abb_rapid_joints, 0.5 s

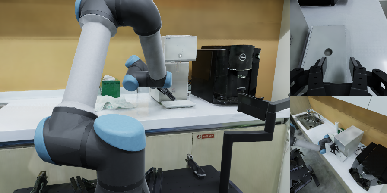R joints -208 -57 99 -162 -130 53, 609 -348 69, 3 -75 -67, -100 0 -4, 39. Camera -484 56 326, 95 -23 -22, -23 -97 0
MoveAbsJ [-207.6,-56.5,99.3,-161.8,-130.3,52.5], vmax, fine, tool0;
g_MoveTo 38.7;

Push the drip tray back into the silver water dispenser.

MoveAbsJ [-211.3,-52.9,97.1,-165.8,-128.4,48.5], vmax, fine, tool0;
g_MoveTo 39.1;
